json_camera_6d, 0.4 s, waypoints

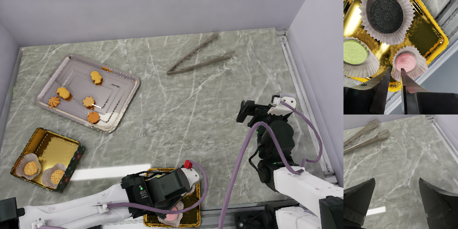R 276 -30 738, 10 -83 55, 99 12 2, 83. L -15 270 697, 36 32 88, 62 62 -48, 22. Camera 790, -2 -39 -92
{"right": {"position": [0.276, -0.030, 0.738], "rotation": [0.082, -0.547, -0.833, 0.992, 0.125, 0.015], "gripper": 0.083}, "left": {"position": [-0.015, 0.270, 0.697], "rotation": [0.698, -0.715, -0.024, 0.619, 0.621, -0.480], "gripper": 0.022}}

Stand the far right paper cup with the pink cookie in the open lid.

{"right": {"position": [0.276, -0.030, 0.738], "rotation": [0.082, -0.546, -0.834, 0.992, 0.125, 0.015], "gripper": 0.083}, "left": {"position": [-0.046, 0.200, 0.646], "rotation": [0.699, -0.714, -0.027, 0.618, 0.624, -0.478], "gripper": 0.074}}
